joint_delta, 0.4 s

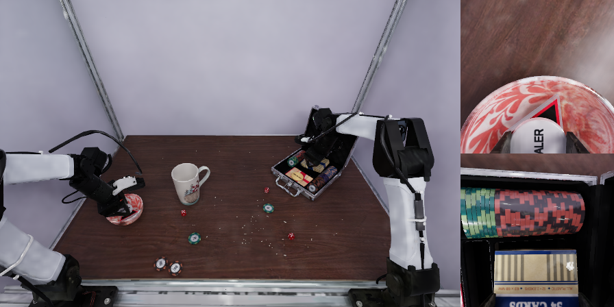R joints 7 129 105 -47 2 -36, 506 -338 57, 31 0 -95, 66 -72 22, 66. L joints 3 85 44 -40 18 61, 263 362 52, 18 -30 -94, -86 -51 0, 46. Camera -178 6 652, 77 1 -63, 1 -100 0

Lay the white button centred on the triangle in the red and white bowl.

R498499495503499500486 L496506495507498489489
